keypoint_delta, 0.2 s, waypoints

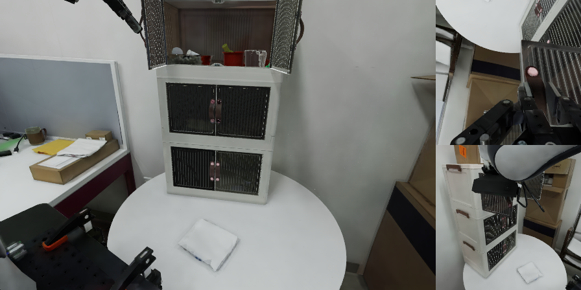R -220 -59 654, 62 78 11, -15 -2 99, 22. Camera 624, 1 40 92, 100 -2 0

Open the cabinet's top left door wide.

R482497510495501510504503468
